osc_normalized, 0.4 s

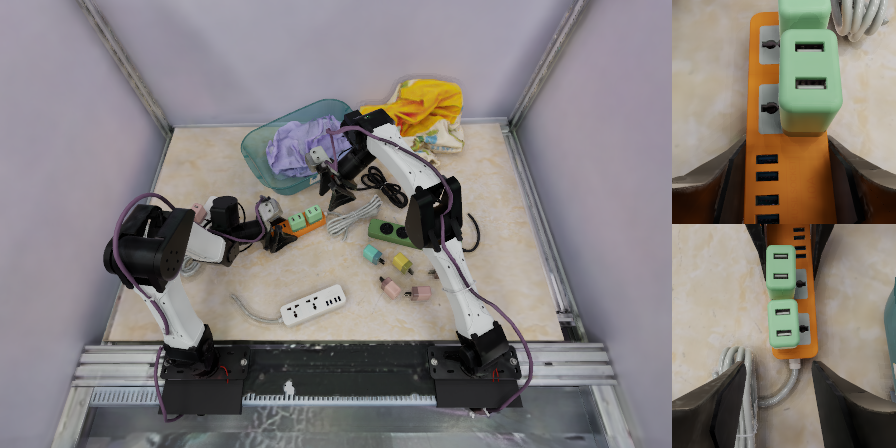R 386 28 109, -37 73 -57, 89 45 -1, 51. L 346 134 18, 43 -84 -33, -89 -45 0, 50. Camera -112 -22 857, 49 3 -87, 0 -100 -3

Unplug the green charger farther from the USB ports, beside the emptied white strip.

[-0.032, 0.048, -0.050, -0.006, -0.012, -0.025, -0.18, 0.002, -0.001, 0.018, 0.003, -0.004, -0.043, 0.81]
